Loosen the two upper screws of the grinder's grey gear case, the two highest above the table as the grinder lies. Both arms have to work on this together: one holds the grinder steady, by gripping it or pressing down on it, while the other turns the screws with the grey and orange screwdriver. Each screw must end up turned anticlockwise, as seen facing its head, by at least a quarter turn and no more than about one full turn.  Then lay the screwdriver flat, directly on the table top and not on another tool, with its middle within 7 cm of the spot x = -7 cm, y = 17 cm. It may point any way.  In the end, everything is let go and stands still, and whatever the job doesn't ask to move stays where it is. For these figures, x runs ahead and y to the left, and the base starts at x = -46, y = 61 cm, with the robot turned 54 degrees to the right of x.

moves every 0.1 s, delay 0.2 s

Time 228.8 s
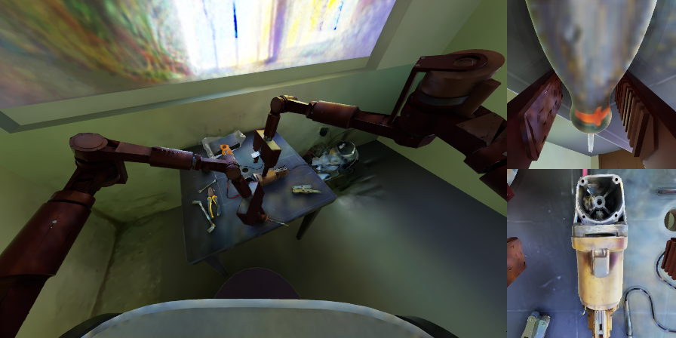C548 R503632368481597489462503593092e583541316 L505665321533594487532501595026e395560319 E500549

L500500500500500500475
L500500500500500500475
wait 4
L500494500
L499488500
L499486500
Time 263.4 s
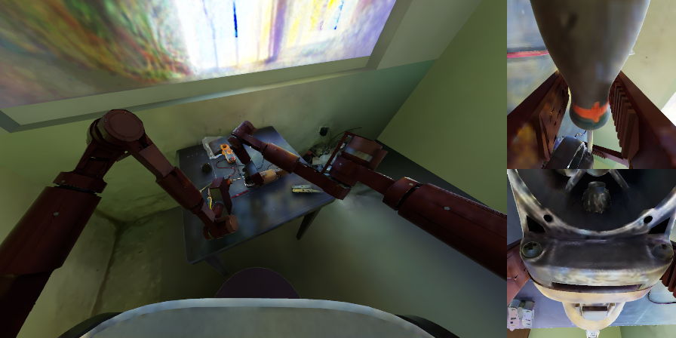C548 R503656370531594516460497592076e555578309 L461650362501538593484409538026e426542316 E500549

L502500501e508499498
L503501501e508499498
L503500501
L502500501
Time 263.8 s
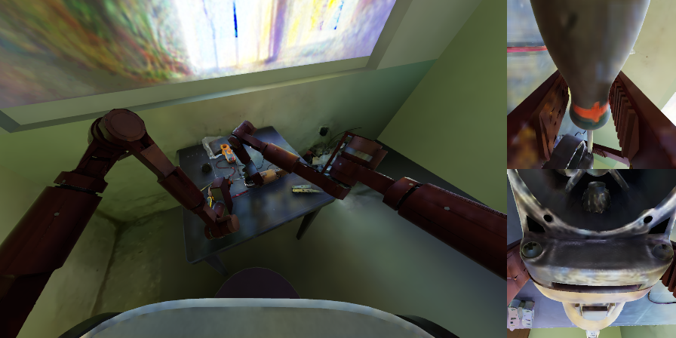C548 R503656370531594516460497592076e555578309 L462650363501538593484409538026e428542316 E500549

L502501501
L502501501
L502500500
hold
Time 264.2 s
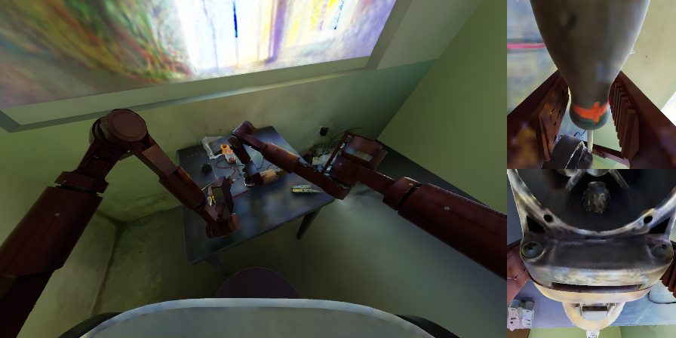C548 R503656370531594516460497592076e555578309 L463650363501538593484409537026e429542316 E500549

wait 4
L501501500
L502501500
L502501499
hold
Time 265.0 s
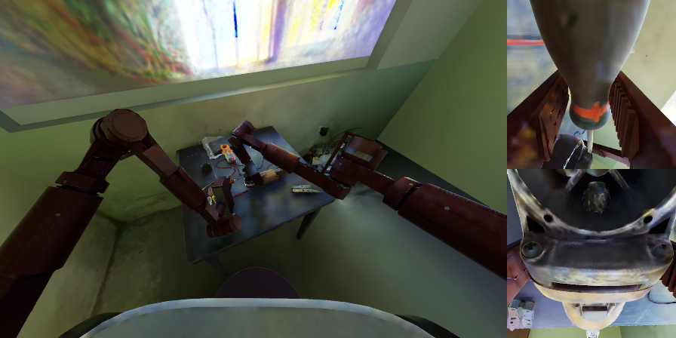C548 R503656370531594516460497592076e555578309 L463650363501537593484409537026e429542316 E500549

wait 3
L501501500
L502501500
hold
hold
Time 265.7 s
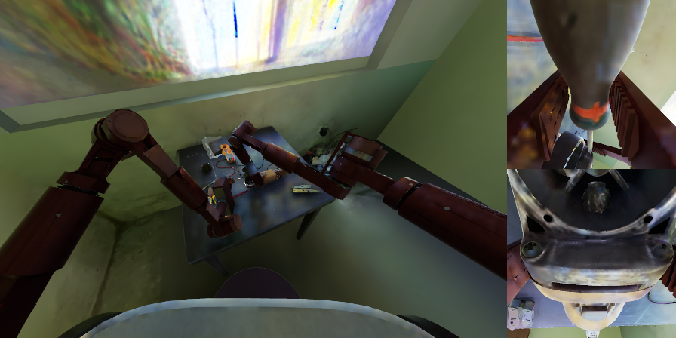C548 R503656370531594516460497592076e555578309 L464650363501537593484409537026e429542315 E500549

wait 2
R499500500 L502500500
L503500500
R499500499 L503500500
L503499501
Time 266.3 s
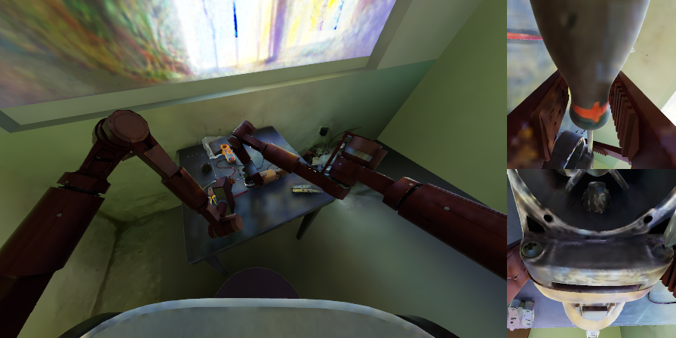C548 R503656370531594516460497592076e555578309 L464650363501538593484409537026e430542315 E500549

R499500500 L503499501
R498500499 L503500500
R498500499 L504500500
R498500499 L504499500
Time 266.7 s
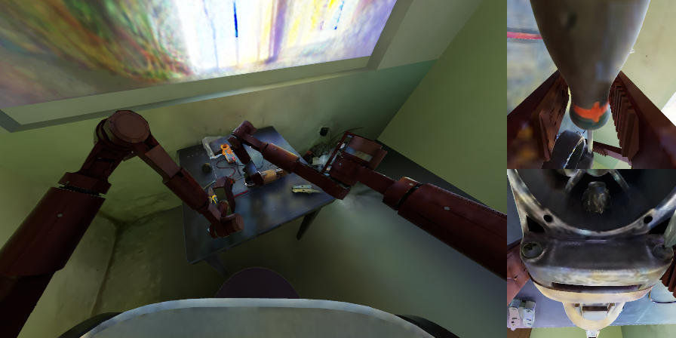C548 R503656370532593516461497592076e555578309 L465650363500538593484409537026e430542315 E500549

R498500498 L504499500e497504502
R497500498 L504500501e496505502
R497500498 L504500501
R497500498e500505499 L505499500
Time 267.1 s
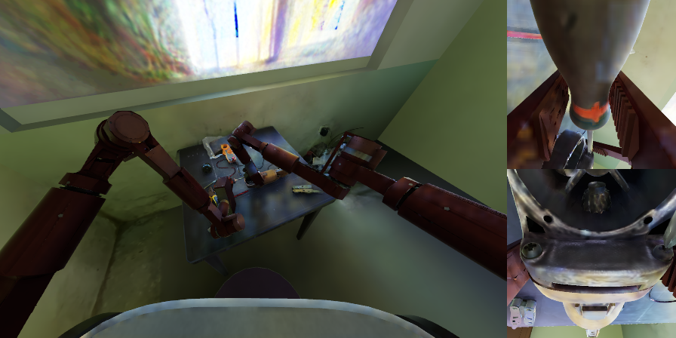C548 R503656370532593516462497592076e555578309 L465650363499538593484409537026e430543315 E500549

R497500498 L505499500
R497501498 L503499501
R497500499 L503499501
R497500498 L504500500
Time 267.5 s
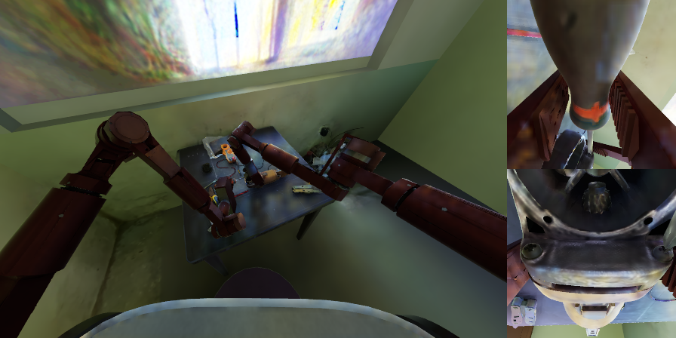C548 R504656370533593516462497593076e554579308 L466650363499538593484409537026e430543316 E500549

R497500498 L503500500
R497500499 L503499500
R497500498 L503499501
R497500498 L503500501
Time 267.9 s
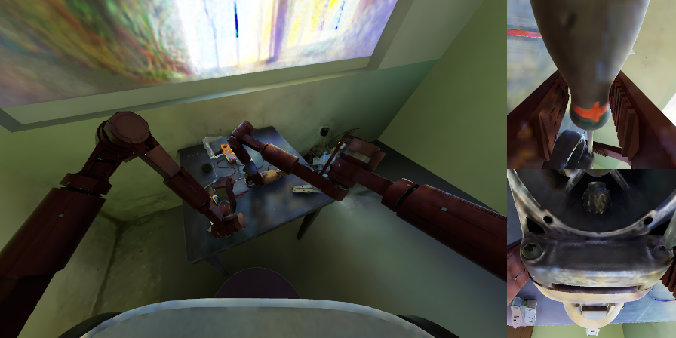C548 R504656370533593516462497593076e554579308 L466650363499538593484409537026e430543316 E500549

R497500498 L504500500
R497500498 L504500500
R497501498 L503500500
R496501498 L503499501
R496500498 L503499501
R497500498 L503500500
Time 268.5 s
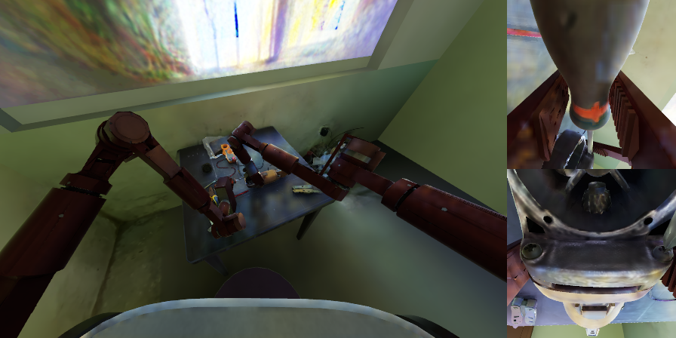C548 R504656370533593516462497593076e554579308 L466650363499538593484409537026e429543316 E500549

R497500498 L503500500
R497500498 L503499501497501498490
R497500499 L503499501493501497490
R497500499 L503498501489501495490
R497501498 L503498501485501493490
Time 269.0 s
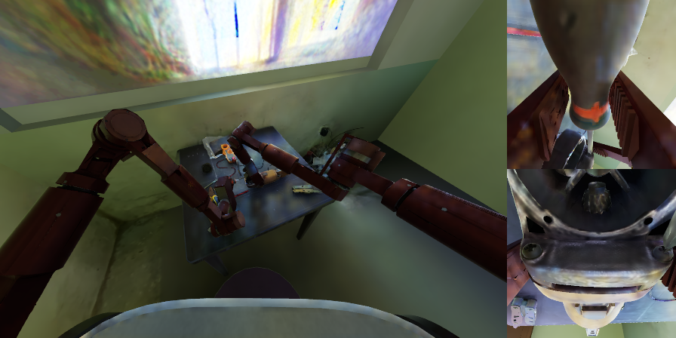C548 R504656370533593516462497593076e554579308 L466650363500543590482411542026e425540316 E500549

R497500498 L502497502484500493490
R497500498 L502497502484500493490
R497501498 L503497502491501496490
R497500498 L502497502
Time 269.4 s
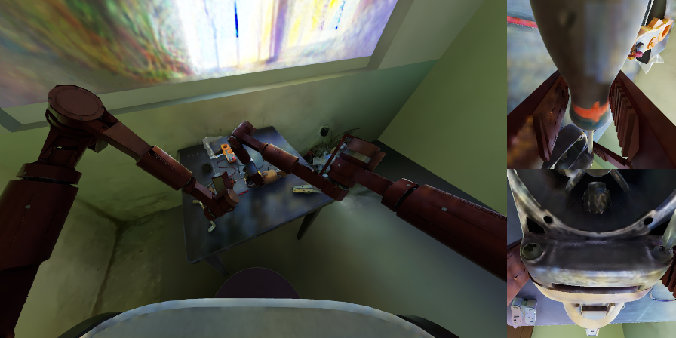C548 R504656370533593516462497593076e554579308 L466651363504561579473424560026e414532316 E500549

R497500498 L503499501
R497500498 L503499501
R496500499 L503499501
R497501498 L503499501
R497500498 L503499501
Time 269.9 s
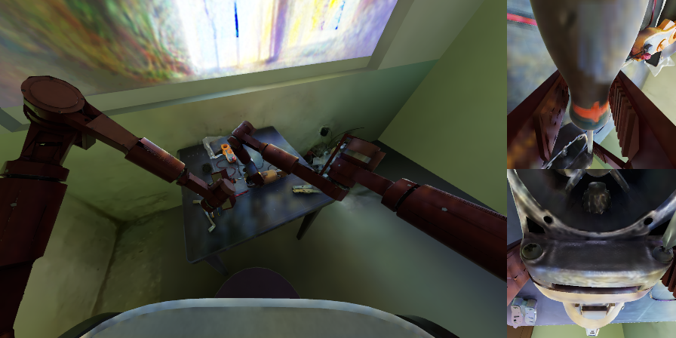C548 R504656370533593516462497593076e554579308 L466650363506565576473428564026e409529315 E500549

R497500498 L503499500
R497501498 L503499500
R497501498 L503499501
R497500498 L503499501
R497500498 L503499501
R496500498 L503499501
R497501498 L503499501497500498490
R497501498 L503499501494500496490
R497500498 L503499501490501494490
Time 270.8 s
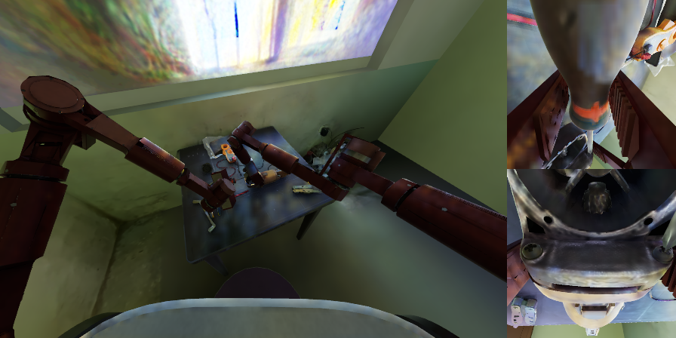C548 R504656370533593516462497593076e554579308 L466650363506566575472429564026e408528315 E500549

R497500498 L502499501486501493490
R497500499 L502497503485500493490
R496500498 L502497503485500493490
R496500498 L502498502486500493490e478492494
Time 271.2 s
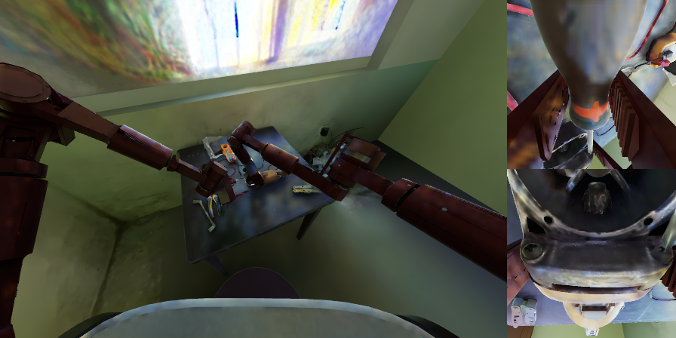C548 R504656371533593516462497593076e554579308 L466651363512577563467444576026e399524313 E500549

R497500498 L502498502486500493490e479496496
R497500498 L502498502485499492490
R497501498 L503497502485499492490
R496501498 L503498501485499492490
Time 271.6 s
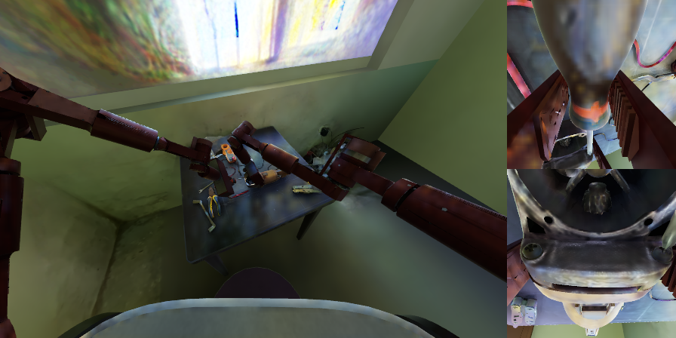C548 R504656371533593516462497593076e554579308 L466651363519588543463466586026e390521311 E500549

R497500498 L502499502484498492490
R497500498 L503500501484498491490
R497501498 L503500500484498491490
R497500498 L502500501491498495490
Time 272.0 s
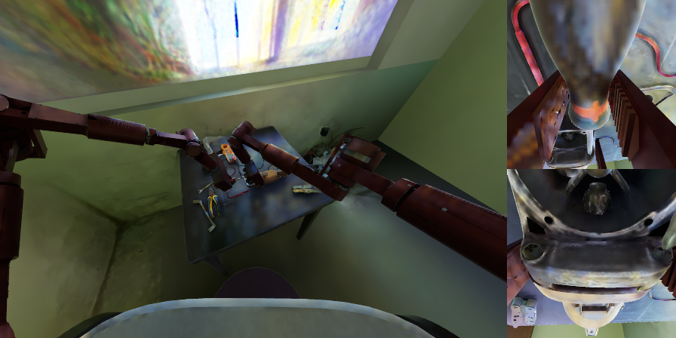C548 R504656371533593516463497593076e554579308 L466651363528594522462490592026e376531311 E500549

R496500498 L503499501
R496501498 L503499501
R497501498 L503499502
R497500498 L503499502
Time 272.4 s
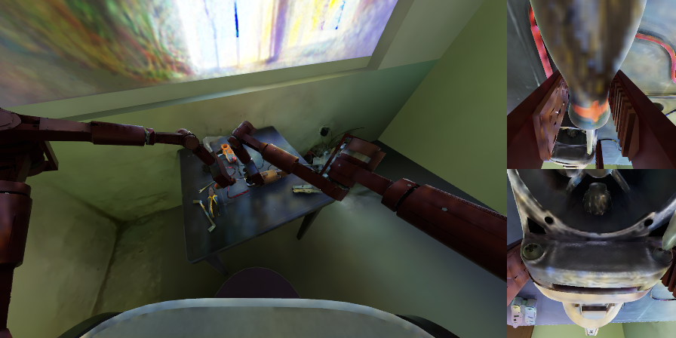C548 R504656371533593516463497593076e554579308 L466651363533594511460503592026e371540312 E500549

R496500498 L503499501
R497501498 L503498501
R497500498 L503498502
R497500498 L503499501
R496501498 L503499501
R496501498 L503499502
R497500498 L502499502
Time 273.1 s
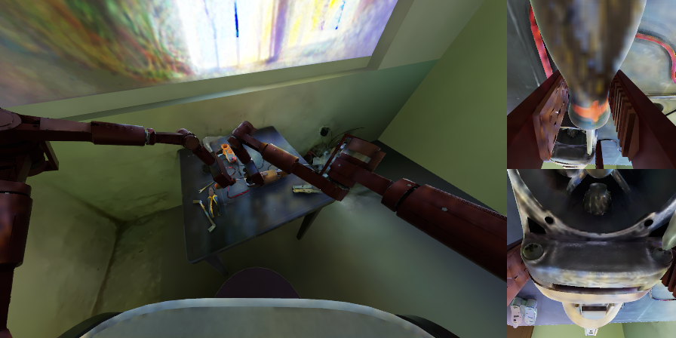C548 R504656371533593516463497593076e554579308 L466651363533594511460503592026e371540312 E500549

R497500498 L503498501
R497501498 L503499501
R497501498 L503499501
R497500498 L503498501
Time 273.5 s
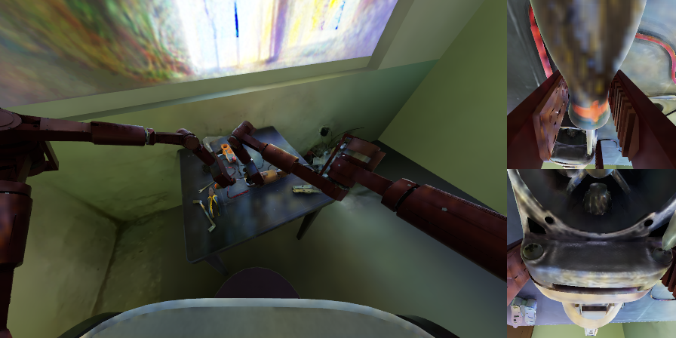C548 R504656371533593516463497593076e554579308 L466651363533594511460503592026e371541312 E500549

R496500498 L503498502497500498490
R497501498 L503499502494500496490
R497500498 L503500501490499494490
R496500498 L503500501486499493490
R496501497 L503500501484499492490
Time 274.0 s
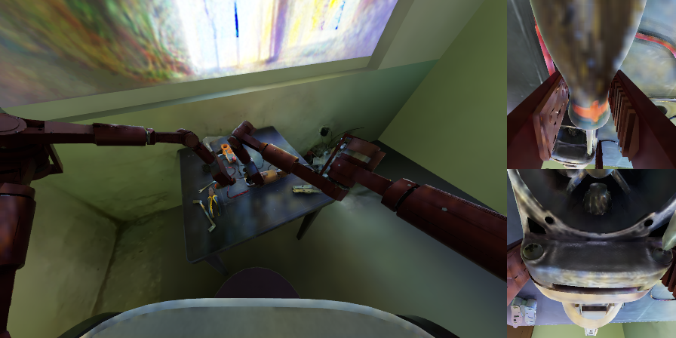C548 R504656371533593516463497593076e554579308 L467651363537593503460513591026e370546312 E500549

R497501498 L503501501485499492490
R497500498 L503501501485499493490
R496500498 L504500501484499493490
R497501498 L504500501485498493490
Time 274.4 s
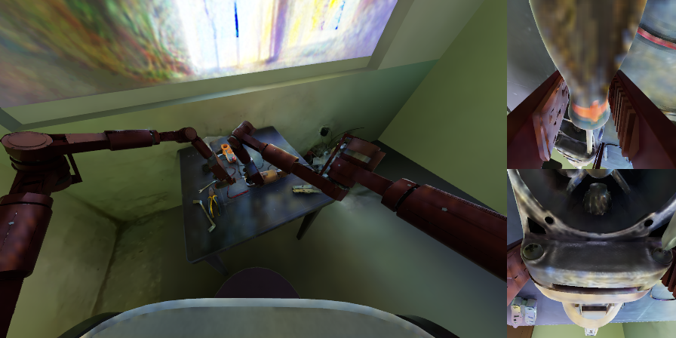C548 R504656371533593516463497593076e554579308 L467651363546587481464538585026e372557314 E500549

R497501498 L504501501485498493490
R497500498 L503501501484499493490
R497500498 L504501501484498493490
R496501498 L505501501484498493490
